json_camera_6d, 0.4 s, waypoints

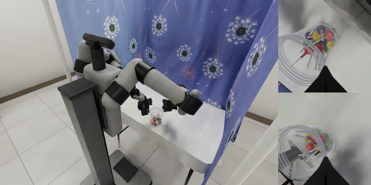R 185 132 1021, -30 59 75, 95 20 23, 0. L 70 137 1022, 37 73 57, -93 28 24, 0. Camera 814, 0 -83 -56
{"right": {"position": [0.185, 0.132, 1.021], "rotation": [0.012, -0.785, 0.620, 0.953, 0.197, 0.232], "gripper": 0.000}, "left": {"position": [0.070, 0.137, 1.022], "rotation": [-0.021, 0.621, -0.784, -0.930, 0.276, 0.244], "gripper": 0.000}}

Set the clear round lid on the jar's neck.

{"right": {"position": [0.196, 0.131, 1.020], "rotation": [0.013, -0.785, 0.619, 0.949, 0.204, 0.239], "gripper": 0.000}, "left": {"position": [0.056, 0.132, 1.026], "rotation": [-0.012, 0.631, -0.775, -0.930, 0.278, 0.240], "gripper": 0.000}}
